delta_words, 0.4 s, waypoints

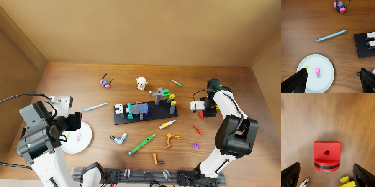R 391 822 335, 15 99 0, 1 0 100, 71. L -292 583 219, -4 77 63, 100 4 1, 70. Camera 895, 0 87 49, 100 0 0

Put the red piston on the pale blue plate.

R right 10 down 53 near 2 tipnear 1 tipright 1 open 1 L right 0 tipaway 0
